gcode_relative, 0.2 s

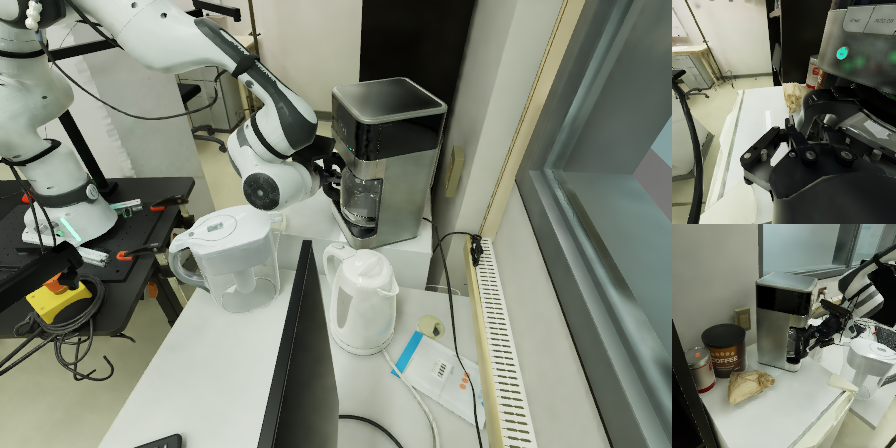R 655 62 143, 33 84 -42, 93 -37 -1, 35. Camera 669 -717 645, 1 75 -66, 100 -1 0

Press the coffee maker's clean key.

G91 G1 X-4.2 Y-7.9 Z4.4 A0.0 B0.0 C0.0 S35.5
